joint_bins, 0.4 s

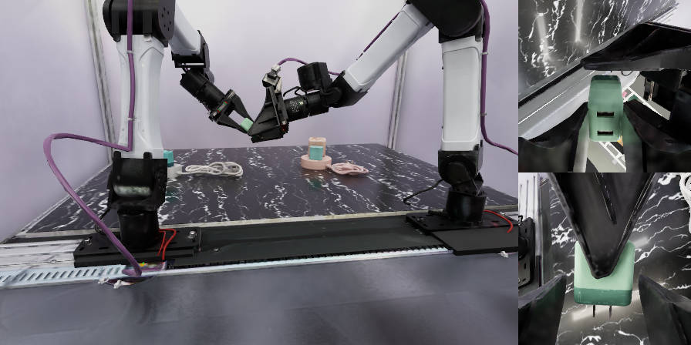R joints 41 99 53 27 -42 14, 258 80 153, 10 97 -24, 88 -19 -43, 65. L joints -14 104 84 -65 48 -25, 277 97 170, -12 -74 -66, 19 -67 71, 27. Camera -484 163 282, 95 -12 -30, -13 -99 0

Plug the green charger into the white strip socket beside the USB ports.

120 114 118 122 120 124 194 128 128 128 128 128 126 0
